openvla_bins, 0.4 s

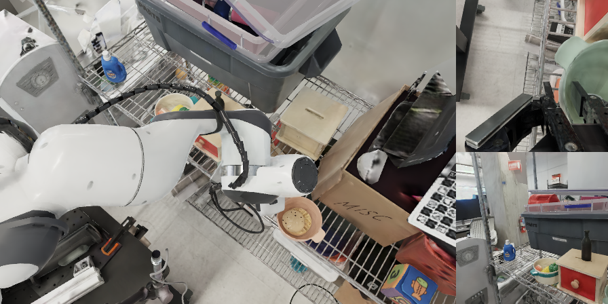R 16 74 914, -38 9 92, 51 -81 29, 27. Camera 891, -1 -46 -89

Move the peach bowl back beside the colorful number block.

129 128 126 128 128 128 75
